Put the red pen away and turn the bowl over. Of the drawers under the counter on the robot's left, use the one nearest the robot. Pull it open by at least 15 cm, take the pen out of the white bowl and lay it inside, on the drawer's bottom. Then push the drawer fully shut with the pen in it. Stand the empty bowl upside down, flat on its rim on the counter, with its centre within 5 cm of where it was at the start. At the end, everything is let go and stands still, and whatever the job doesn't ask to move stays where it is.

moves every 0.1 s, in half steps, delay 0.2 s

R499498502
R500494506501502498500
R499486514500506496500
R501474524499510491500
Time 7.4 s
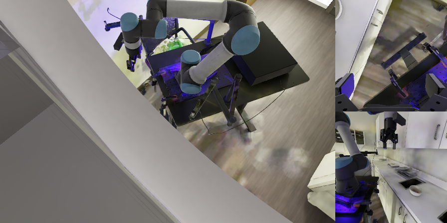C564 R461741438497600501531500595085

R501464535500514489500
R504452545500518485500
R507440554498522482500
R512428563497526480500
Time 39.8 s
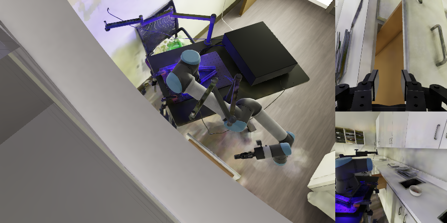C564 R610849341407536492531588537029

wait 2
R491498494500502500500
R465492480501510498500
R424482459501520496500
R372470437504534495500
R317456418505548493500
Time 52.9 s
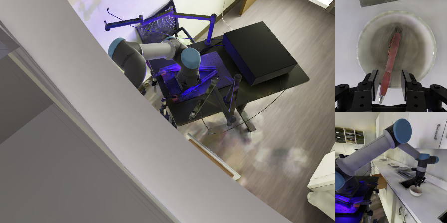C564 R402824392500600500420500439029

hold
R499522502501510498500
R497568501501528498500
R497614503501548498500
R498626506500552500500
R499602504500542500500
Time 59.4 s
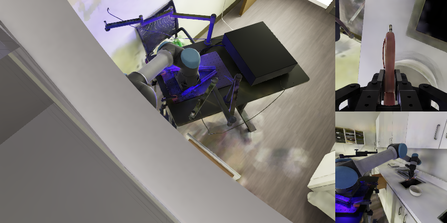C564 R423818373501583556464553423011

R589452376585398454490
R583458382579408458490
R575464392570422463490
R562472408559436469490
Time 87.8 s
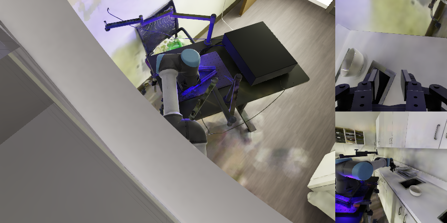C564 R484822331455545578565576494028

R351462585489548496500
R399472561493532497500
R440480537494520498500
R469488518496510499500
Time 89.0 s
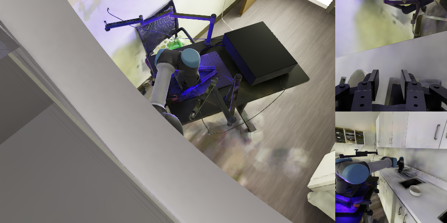C564 R456815346482551584561573469028

hold
hold
hold
hold
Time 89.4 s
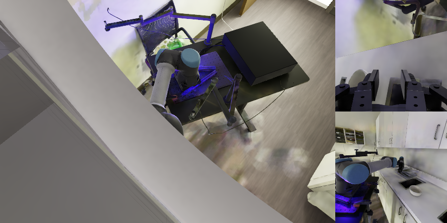C564 R456815346482551584561573469028

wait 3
R498502499
R494504504496502499500
R486506509491504496500
R476510517483506495500
R465514523474508494500
R455516532468510494500
R447518537462512494500
R438520544455512493500
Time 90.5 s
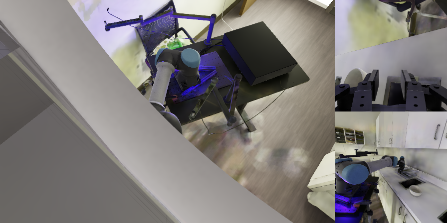C564 R454817348484556581562570464028

R431520550449514493500
R425520554445512493500
R421518559439512496500
R417516564436512499500
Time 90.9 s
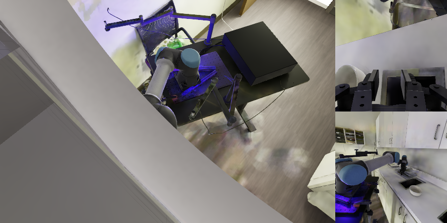C564 R447819352490570571561560449028

R415512568433510502500
R414508572431510505500
R414502576432508508500
R416496579433506512500
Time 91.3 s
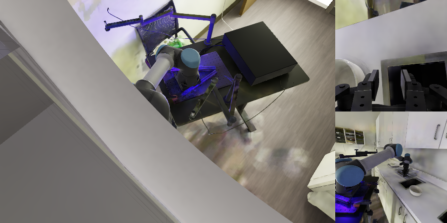C564 R438821360493586551559544433028

R419492580434504515500
R423486582437502518500
R429480584440500522500
R433476583444500523500
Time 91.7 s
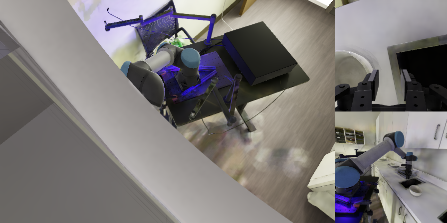C564 R428822368491596525556526421028

R440472582447500525500
R448470578451500526500
R456470573458500524500
R463472567463500524500
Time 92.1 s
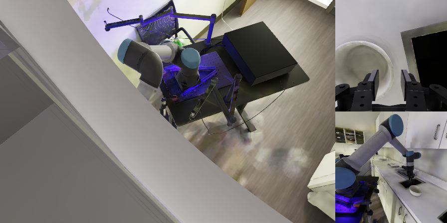C564 R420819378482598501554511417028

R470474559470500521500
R477478549476500517500
R484484537482500512500
R491488524488500508500
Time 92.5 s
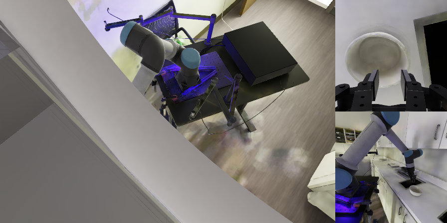C564 R415816386472595486554503416028

R494494515494500504500
R496496509
R498498506
R498498506
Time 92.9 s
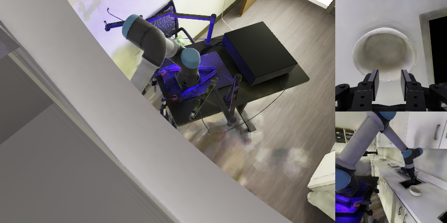C564 R414815389469593480554500416028

R499498504
hold
hold
hold
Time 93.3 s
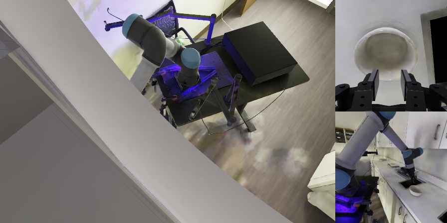C564 R413814389468593480554500416028

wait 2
R501504498499498502500
R497512490499496508500
R494522483497494514500
R489534472495490524500
R486546460492486531500
R483554450491484539500
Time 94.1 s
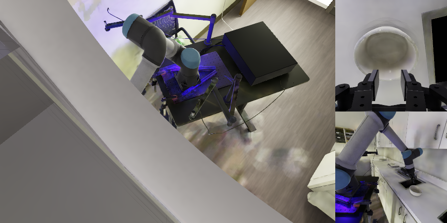C564 R413815389466592479555501416028

R483558444488482547500
R485558440488480553500
R490556438486482557500
R495548440486482557500
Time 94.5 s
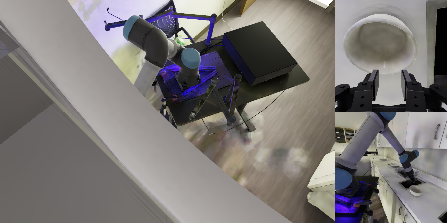C564 R411821384454585473559507420028

R502540445484484558500
R508530452484486556500
R513522460483490554500
R517514468485492550500
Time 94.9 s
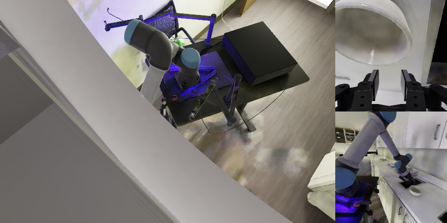C564 R409826376438570464562516423028

R520506476485494544500
R522502483485496537500
R520500488488498530500
R516500493492498520500
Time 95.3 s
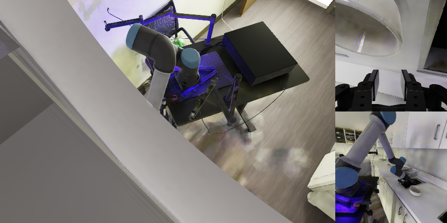C564 R411827372426552458561524424028

R512502496495500513500
R507504498497500507500
R506506500
R504508500
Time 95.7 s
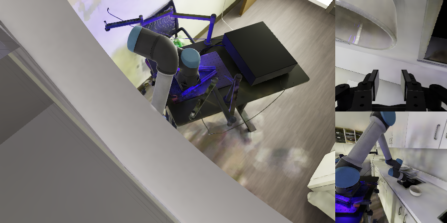C564 R413827371422543455559527424028

R504508500
R502508501
R502506501
hold
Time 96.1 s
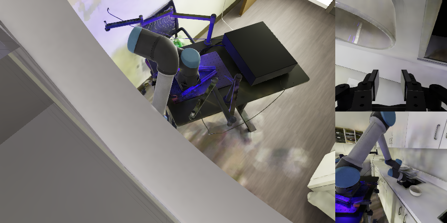C564 R413827371421541455558527423028

hold
hold
hold
hold
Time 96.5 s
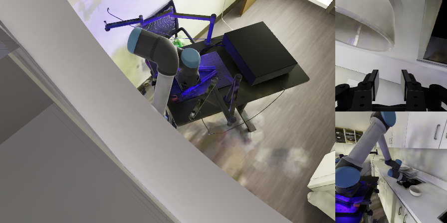C564 R413828371421542455558527424028

R495520502
R490558509
R487580512
R487570510
R491550507
R492528503
R496514500
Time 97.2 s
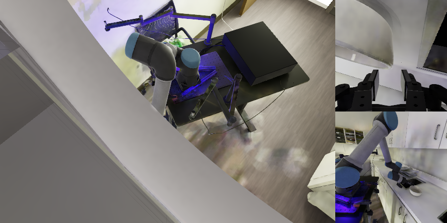C564 R412835372421542455558528424028

R496506500
hold
hold
hold
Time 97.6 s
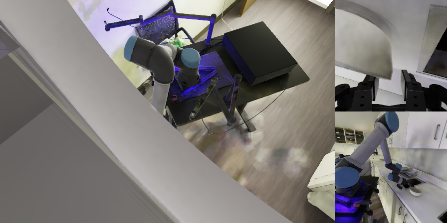C564 R412838373421542455558527424028

R501496498
hold
hold
hold
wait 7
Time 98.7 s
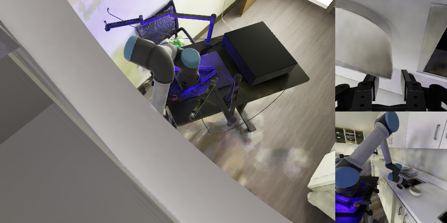C564 R412838372421542455558527423028

hold
R499502502500500500472
R499502502500500500472
R499502502500500500472
hold
R499502502502500501487
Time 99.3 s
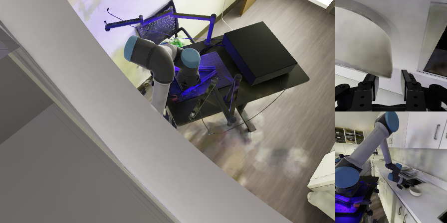C564 R412838372421542455558527423021

R499502502502500501493
R499502502502500501493
R499502502500500500493
hold
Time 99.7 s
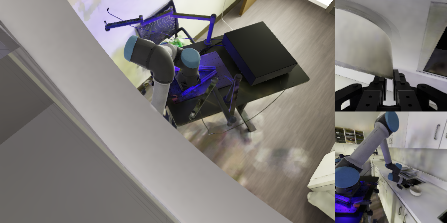C564 R412838372421542455558528424008

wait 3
R500496500505496504493
R500490500510494508493
R498490506521488517493
R495490513533482526493
R491492518541478531493
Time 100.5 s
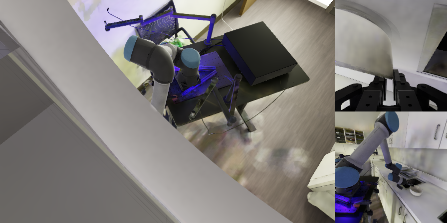C564 R412838373421541455559530425008

R488494521546476535493
R487496523547474538493
R487498523549474539493
R486502525551474539493
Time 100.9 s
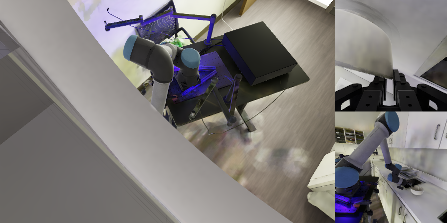C564 R411837375420539454560548436008

R488504525551474539493
R488506525553476540493
R487506527553476540493
R487506527553476540493
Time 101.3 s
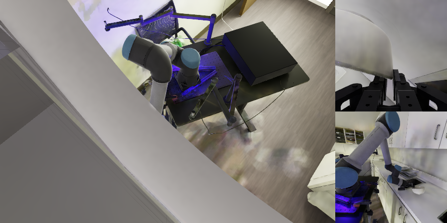C564 R409838378419536453557569454008

R487506527553476540493
R487506527553476540493
R487506527553478540493
R488504525554478538493
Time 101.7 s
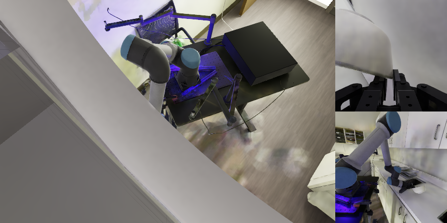C564 R408839381418533453547585477008

R488504525554480538493
R488504525556480539493
R487504527555480541493
R487504527555480541493
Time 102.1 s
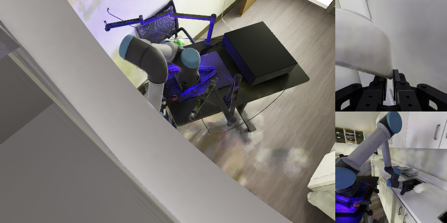C564 R406839384417530452534594501008

R487502527555480541493
R487502527555482541493
R487502527555482541493
R488502525555482541493
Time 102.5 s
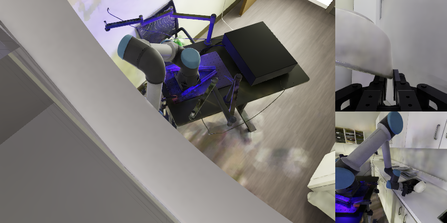C564 R405840388417527452517595525008

R488502525555482541493
R488502525555484541493
R488502525555484541493
R487502527555486541493
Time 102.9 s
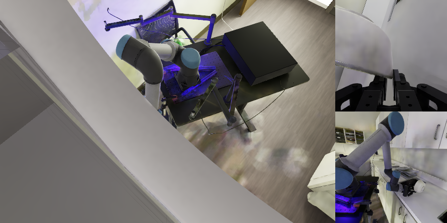C564 R403840391416524451498589546008

R487504527555486541493
R487504527555486541493
R487504527555486541493
R488504525555486541493
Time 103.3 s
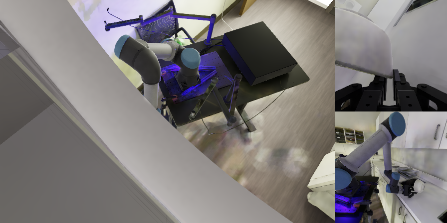C564 R402841394415521451481574564008

R488504525555488541493
R490504520544490530493
R490504520542492529493
R491504518540492529493
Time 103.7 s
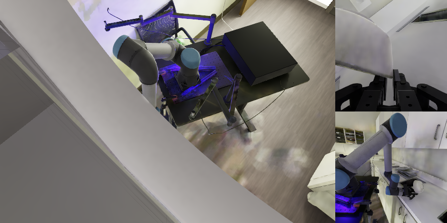C564 R400841397415518451466553578008

R492502516535494525493
R492502516535494526493
R492502516533494526493
R492502514533494526493
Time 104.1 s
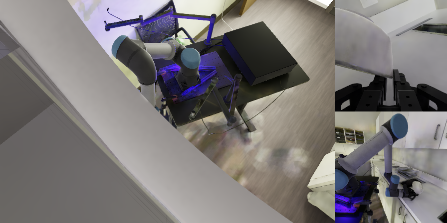C564 R399842400414516451459535584008

R493500512527494519493
R494500510525494518493
R494500510523496518493
R496500511523496518493
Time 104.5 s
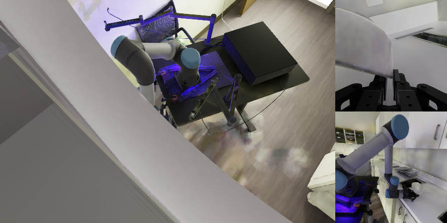C564 R398842401414514451454520586008

R496500511523496518493
R496500509522496515493
R494500509520498514493
R495500507518498514493
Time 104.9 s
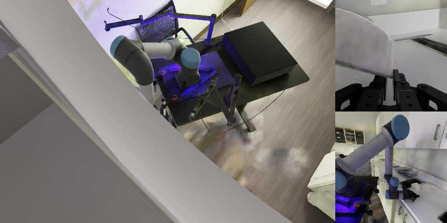C564 R398842403414513451451508587008

R495500507516498513493
R495500507516498513493
R496500505515498512493
R496500505515498512493
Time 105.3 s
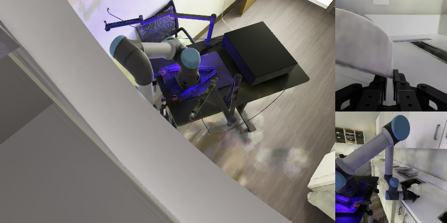C564 R397842404414512451450498587008

R496500505515498512493
R496500505513498510493
R497500503522496515493
R497500501532496523493
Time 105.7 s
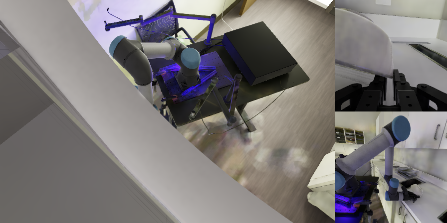C564 R397843405414511451450490586008

R498502499533496526493
R498502499531496525493
R499504497522498520493
R499502497514498514493
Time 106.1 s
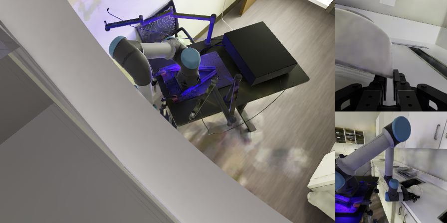C564 R397843405414510451450477583008

R499500497508500507493
R497498497504500506493
R497498497
R497498497
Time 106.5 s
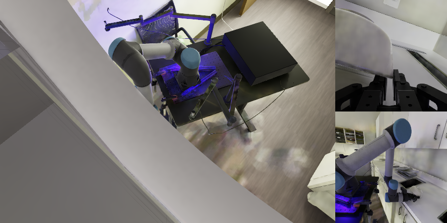C564 R397843406413508451451468581008

R498498495
R500498496
hold
hold
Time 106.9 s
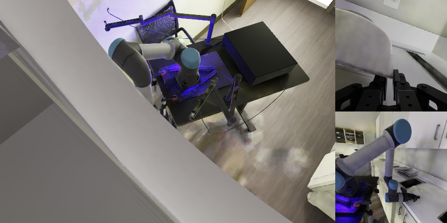C564 R396843405413507451451466581008

hold
hold
hold
R499500502501500498515
R499500502501500498515
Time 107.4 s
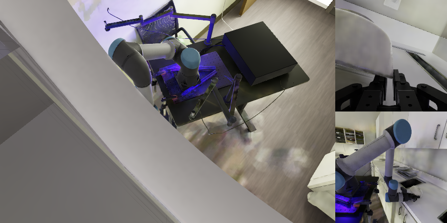C564 R396843405413507451451466581008

R499500502500500500515
R499498502500500500515
R499498502500500500506
hold
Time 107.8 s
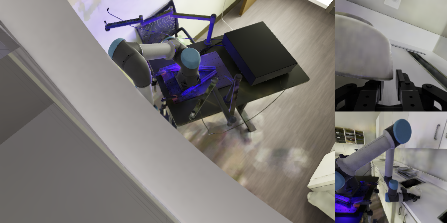C564 R397843405413508451451466581020

hold
hold
hold
hold
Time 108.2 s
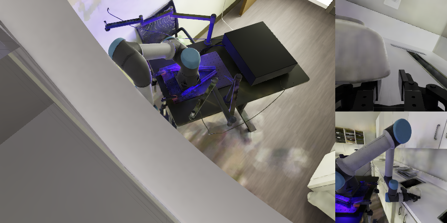C564 R396843405413508451451466581023

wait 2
R500506500501502492500
R500510500502502484500
R501514498503504475500
R501516498503504471500
R501518496503506469500
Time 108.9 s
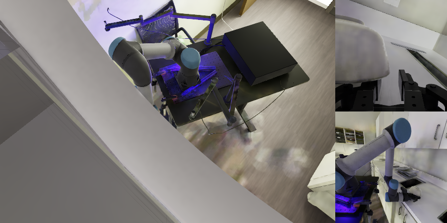C564 R396844406413510451451467581023

R501518496504506467500
R503514497504506467500
R503512499504506467500
R503506499504506467500
